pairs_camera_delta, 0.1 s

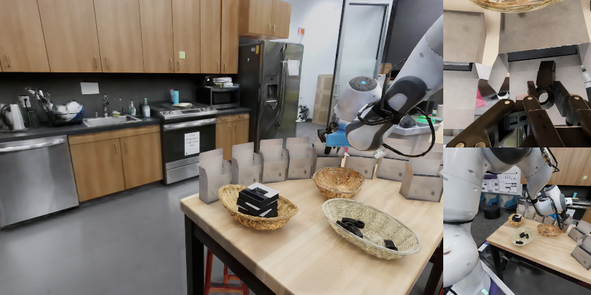R 437 -11 976, 11 51 85, -98 -7 17, 25. Camera 423, 1 -95 -31

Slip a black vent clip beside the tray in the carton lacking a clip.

position x=-1 y=-2 z=+8 rotation rx=+0.0 ry=-1.0 rz=-0.1 grip=-25
